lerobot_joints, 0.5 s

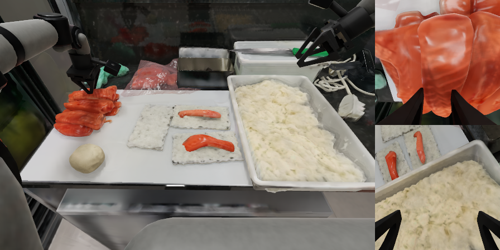R joints -72 66 -51 -90 45 36 -74, 528 -234 215, 10 64 -76, 90 -39 -21, 87. L joints -69 41 -57 -51 -15 0 -79, 596 396 70, 1 12 -99, -100 -2 -2, 30. Torso joints 709. Base. Camera 66 60 444, 69 1 -72, 0 -100 0
{"right_j1.pos": -72.1, "right_j2.pos": 66.2, "right_j3.pos": -51.5, "right_j4.pos": -90.0, "right_j5.pos": 45.4, "right_j6.pos": 36.5, "right_j7.pos": -74.3, "right_grip.pos": 97, "left_j1.pos": -69.0, "left_j2.pos": 41.4, "left_j3.pos": -57.1, "left_j4.pos": -51.0, "left_j5.pos": -15.1, "left_j6.pos": 0.5, "left_j7.pos": -79.0, "left_grip.pos": 33, "t1.pos": 709.4, "forward.pos": 0.0, "left.pos": 0.0, "turn_left.pos": 0.0}

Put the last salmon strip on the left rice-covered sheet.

{"right_j1.pos": -72.1, "right_j2.pos": 66.2, "right_j3.pos": -51.5, "right_j4.pos": -90.0, "right_j5.pos": 45.4, "right_j6.pos": 36.5, "right_j7.pos": -74.3, "right_grip.pos": 98, "left_j1.pos": -71.7, "left_j2.pos": 43.7, "left_j3.pos": -57.8, "left_j4.pos": -53.4, "left_j5.pos": -13.4, "left_j6.pos": 1.6, "left_j7.pos": -79.6, "left_grip.pos": 31, "t1.pos": 709.4, "forward.pos": -0.1, "left.pos": 0.0, "turn_left.pos": 0.0}
